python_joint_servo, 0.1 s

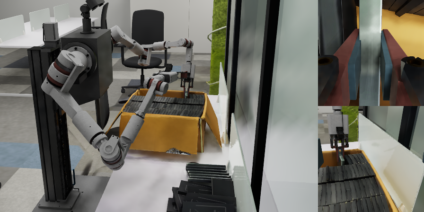R joints 146 -58 -128 -114 82 45 -12, 432 3 462, 34 93 -10, 94 -34 7, 76. L joints -120 -34 122 -110 -80 93 49, 458 450 200, -4 -31 -95, -100 -4 5, 13. Camera 519 -1712 919, -10 93 -34, 99 10 0
right.servo_j([2.550, -1.016, -2.233, -1.995, 1.432, 0.790, -0.203])
right.gripper.move(0.076)
left.servo_j([-2.093, -0.595, 2.123, -1.927, -1.388, 1.623, 0.861])
left.gripper.move(0.013)

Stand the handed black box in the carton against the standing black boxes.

right.servo_j([2.551, -1.016, -2.226, -1.994, 1.430, 0.791, -0.206])
right.gripper.move(0.078)
left.servo_j([-2.092, -0.598, 2.125, -1.923, -1.387, 1.623, 0.862])
left.gripper.move(0.006)
